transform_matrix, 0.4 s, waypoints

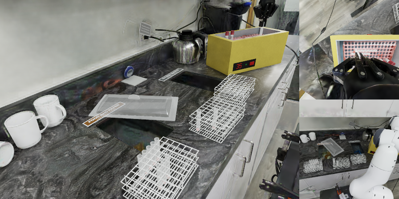R 515 -446 206, -1 0 -100, 38 93 0, 12. Camera 105 671 414, 66 -57 -49, -68 -73 -7
matrix: -0.926 0.377 -0.007 0.515 0.377 0.926 0.004 -0.446 0.008 0.001 -1.000 0.206; gripper: 0.012

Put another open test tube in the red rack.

matrix: -0.929 0.371 -0.007 0.518 0.371 0.929 0.001 -0.448 0.007 -0.001 -1.000 0.207; gripper: 0.000
